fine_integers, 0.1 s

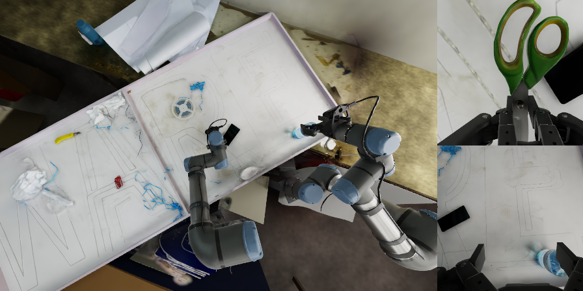R 375 -365 412, 48 1 -88, 1 -100 0, 87. L 491 65 53, -1 0 -100, -7 -100 0, 22. Camera 376 98 1149, 10 -4 -99, -41 -91 -1
37483,-36455,41243,-30371,-185,-7792,8708,49065,6458,5294,-31385,1036,199,2164

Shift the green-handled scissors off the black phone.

37484,-36455,41246,-30371,-185,-7793,8709,48903,7829,5142,-31364,1597,194,15
